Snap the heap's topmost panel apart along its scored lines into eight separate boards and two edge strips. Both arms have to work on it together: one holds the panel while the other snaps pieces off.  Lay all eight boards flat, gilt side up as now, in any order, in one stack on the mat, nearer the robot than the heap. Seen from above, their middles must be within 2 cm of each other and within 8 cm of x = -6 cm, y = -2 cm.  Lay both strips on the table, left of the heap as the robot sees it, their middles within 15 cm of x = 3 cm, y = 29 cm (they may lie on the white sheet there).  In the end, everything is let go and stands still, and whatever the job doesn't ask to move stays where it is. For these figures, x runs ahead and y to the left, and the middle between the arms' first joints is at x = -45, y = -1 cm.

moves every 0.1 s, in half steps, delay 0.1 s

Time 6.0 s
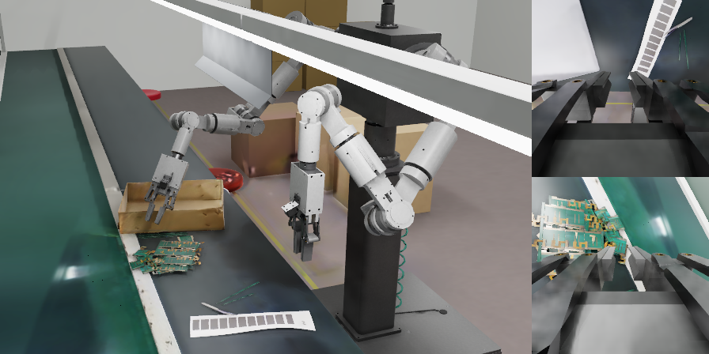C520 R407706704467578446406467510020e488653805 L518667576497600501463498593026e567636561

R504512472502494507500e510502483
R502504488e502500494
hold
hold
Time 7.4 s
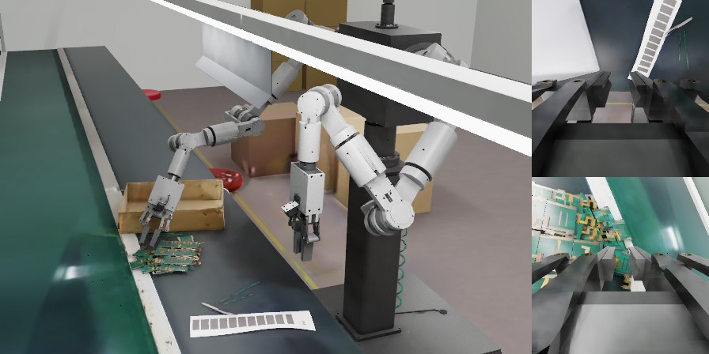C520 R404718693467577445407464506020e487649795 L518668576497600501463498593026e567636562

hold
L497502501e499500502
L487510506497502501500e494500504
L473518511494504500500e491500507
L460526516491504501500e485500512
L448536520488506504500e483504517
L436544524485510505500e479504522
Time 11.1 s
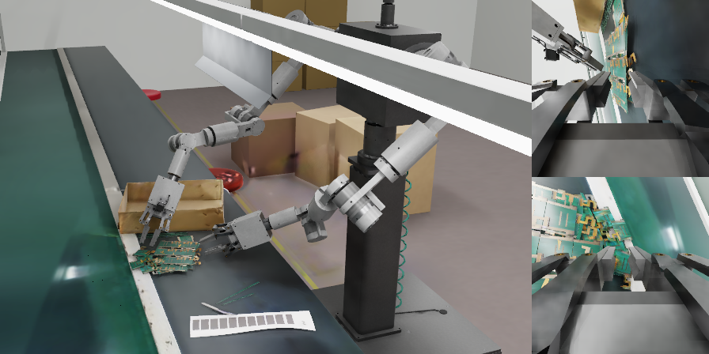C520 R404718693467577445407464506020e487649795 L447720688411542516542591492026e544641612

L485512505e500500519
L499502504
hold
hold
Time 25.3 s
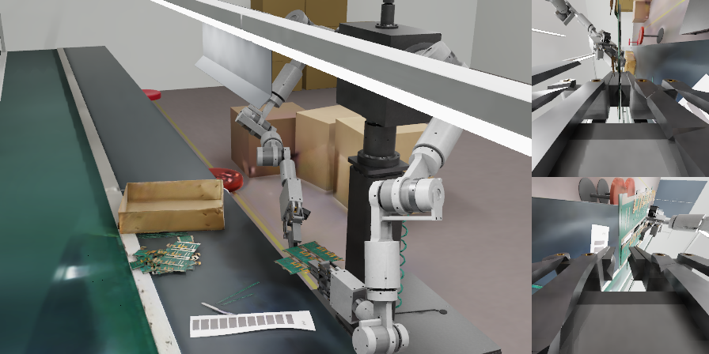C520 R518691637504541409525412461010e498655792 L527692610457501590501600500002e561621553

R500500500500500500490
hold
hold
hold
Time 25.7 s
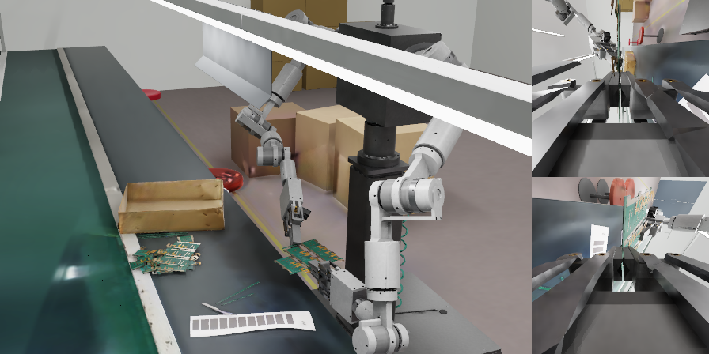C520 R518691637504542409525412461002e498655791 L527692610457501590501600500002e561622553

R500500500511500506499
R500500500522500514498
R501494498527500518498
R501494498528500516499
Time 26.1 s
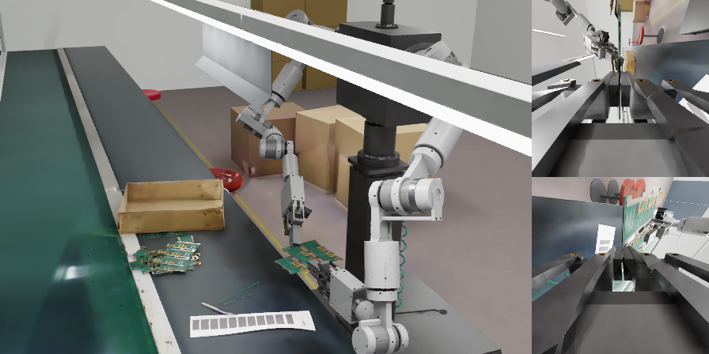C520 R518692638500554416532420449002e499652785 L527692610457501590500600500002e561622553

R501496498526500516498
R503496499526500516499
R501494498526502516499
R501494496526502518499
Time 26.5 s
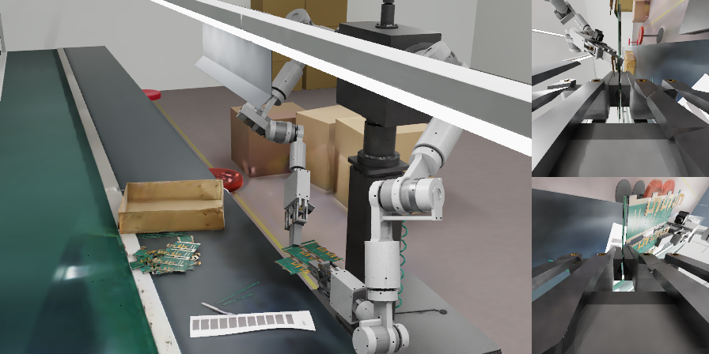C520 R517692638492570429541438433002e500646772 L527692610457501590500600499002e561621553

R498486506516500510499 L503490492
R493478513 L507482486
R487474523 L514474478
R482468532 L519466471
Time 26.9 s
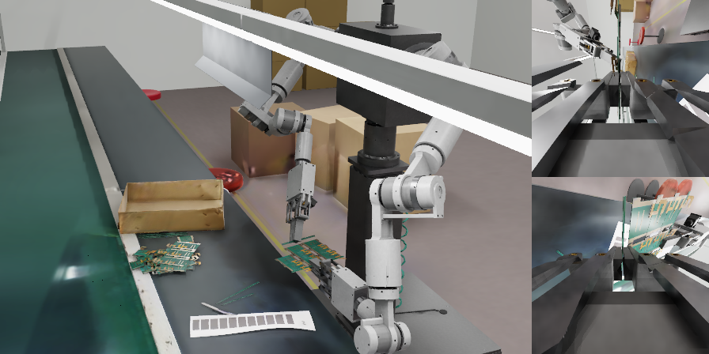C520 R516686641489574434544444430002e500641766 L529688607457500590501600500002e561618551

R489480519 L509480480
R494496504 L502496494
hold
hold
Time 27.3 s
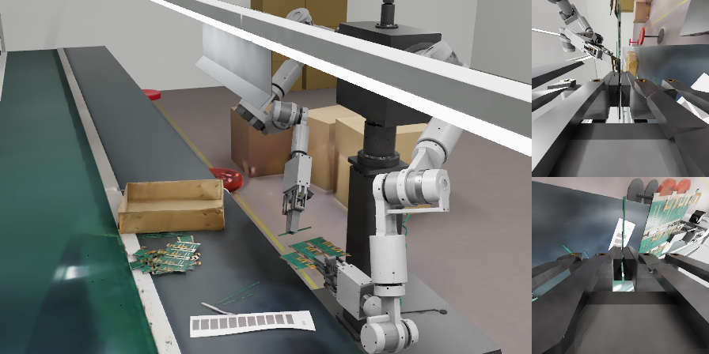C520 R515684642489574434543444430002e498641768 L530686605457501590501600500002e562616549

R503508497e499502502
R505526491499496497498e500506506
R506548483498490493498e497510514
R506566479497490490498e498512516
R497578478495492490498e498514518
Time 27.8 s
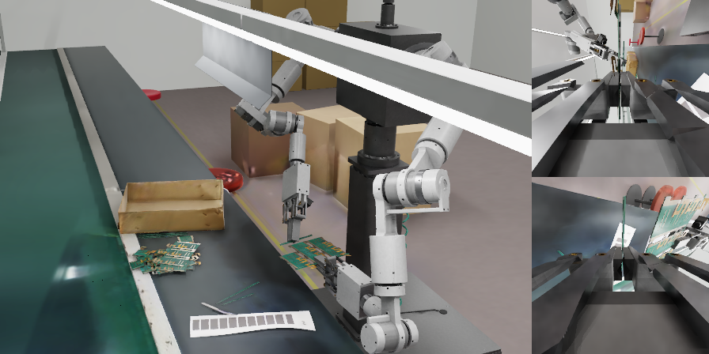C520 R516693639496573432545441433002e497643770 L530686605457501590501600500002e562616549

R486582480493496489498e499514521
R470582483489500490498e498516523
R453578488488504492498e498516523
R443570494489508494498e500512519
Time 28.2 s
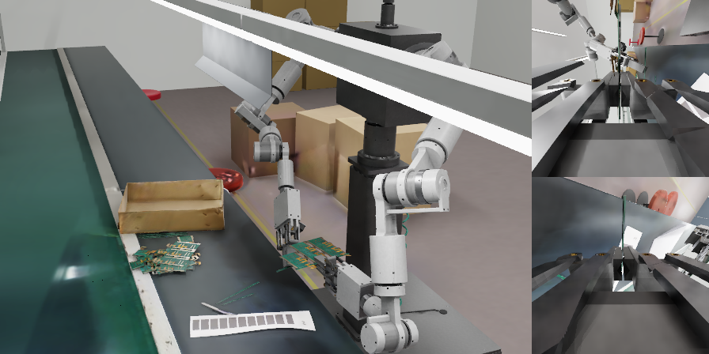C520 R510711635502568427541433438002e497646774 L530686605457501590501600500002e562616549

R441556500490508499498e500510517
R446542504494508500498e500508513
R467524503496506501498e500504506
R489508500e499502502
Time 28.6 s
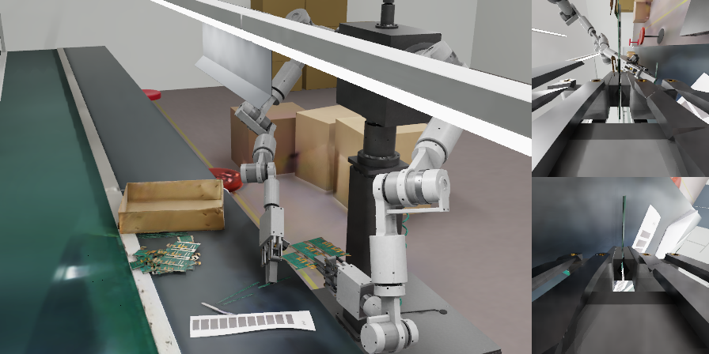C520 R499720635498564423538430440002e497647777 L530686605457501590501600500002e562616549

hold
hold
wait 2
R500508500
R500516500
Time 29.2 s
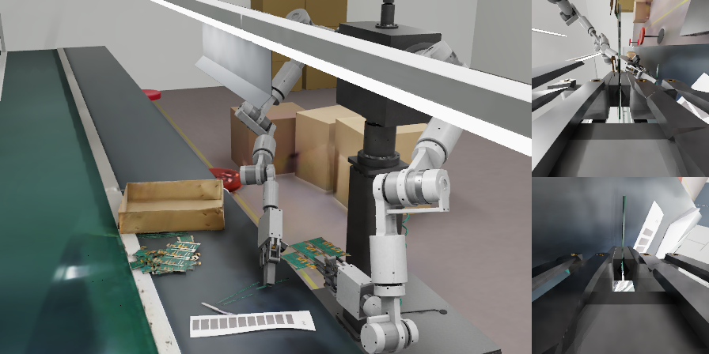C520 R499722636497564423537429440002e498648777 L530686605457501590501600500002e562616549

R501506496500500500514
R505494493500500500510e520506497
R498494506500500500510e516512508
R492498516
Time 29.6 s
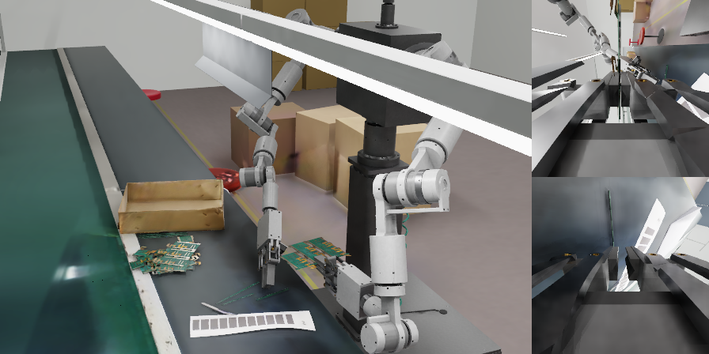C520 R500721635498563423538429441011e499649777 L530686605457501590501600500002e562616549

R490498517
R492500512
R487470519500500500509
R480436531500500500509
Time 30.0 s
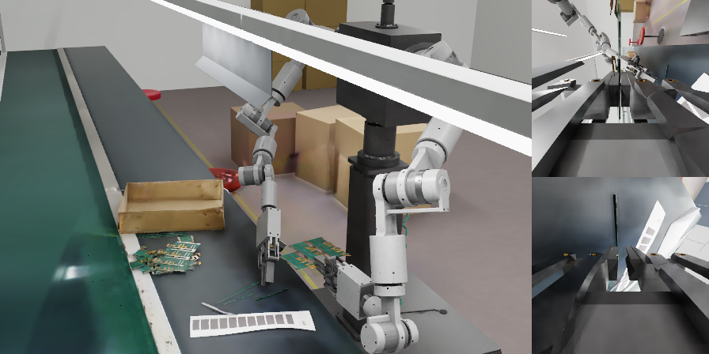C520 R498719639498564423537429440014e497650781 L530686605457501590501600500002e562616549

R486460521500500500506
R494494506
hold
hold
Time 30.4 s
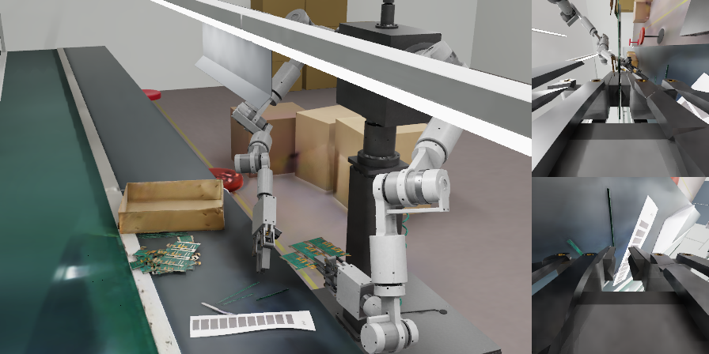C520 R495713641497564423537429440018e494650785 L530686605457501590501600500002e562616549

R501498503e497500501
R509488512504502495500e498502506
R513476522507508487500e499504510
R514466533509512482500e498506516
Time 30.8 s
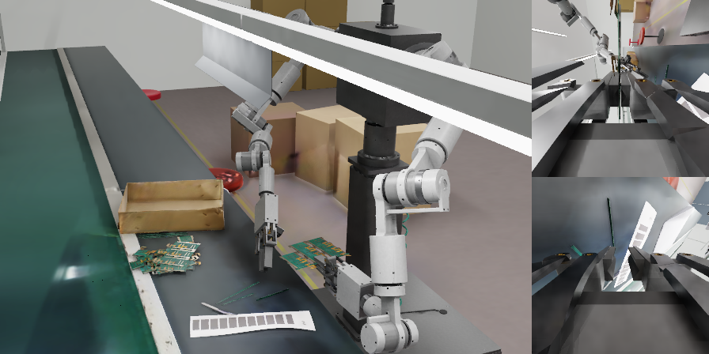C520 R498710643499566425532429437018e494651786 L530686605457501590501600500002e562616549

R509458546509516480500e499508521
R498450559509522480500e497510527
R486444569510526483500e497508527
R472442579512530483500e497508527
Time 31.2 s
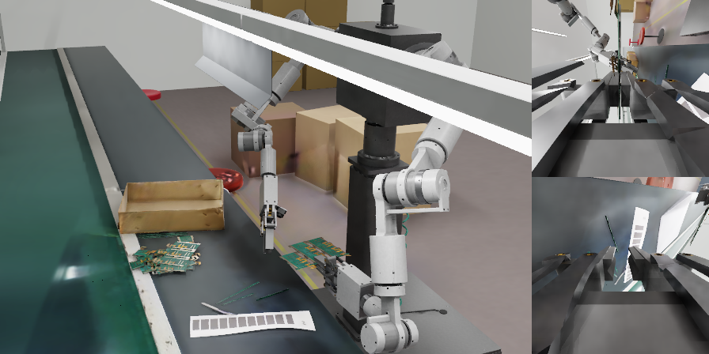C520 R498700656498571430510431429018e493653791 L530686605457501590501600500002e562616549

R460440588512536485500e497508527
R452440593508540488500e496508528
R447448596506538489500e498508529
R449456590505536491500e498506525
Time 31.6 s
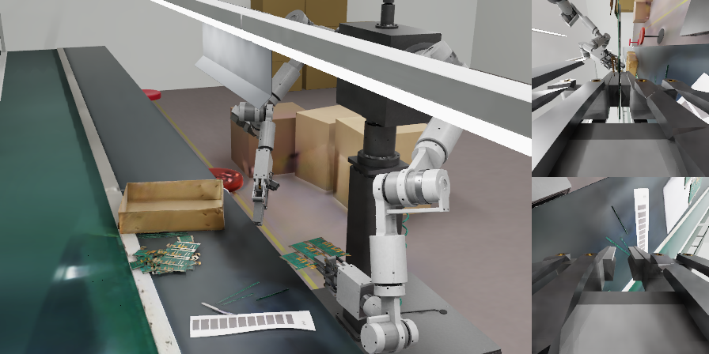C520 R489687675487577437481436426018e493654796 L530686605457501590501600500002e562616549

R457462580505534493500e498504518
R468472561501526496500e499504515
R481486536501514498500e499502510
R491496514e499500502
